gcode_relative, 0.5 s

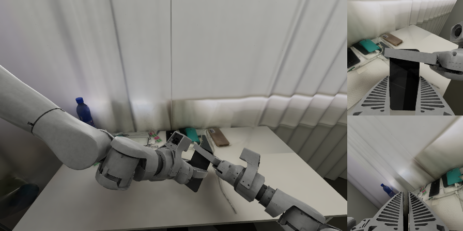R 298 -84 182, 77 64 0, 46 -55 -70, 11. L 233 -71 143, 47 -56 -68, -70 -70 10, 71. Base. Camera -115 22 588, 85 -2 -52, -2 -100 0

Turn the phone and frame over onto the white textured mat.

T1 G91 G1 X1.0 Y-0.6 Z2.3 A0.2 B0.1 C-0.1 S35.8
T2 G91 G1 X0.0 Y0.0 Z0.0 A0.0 B0.0 C0.0 S61.6
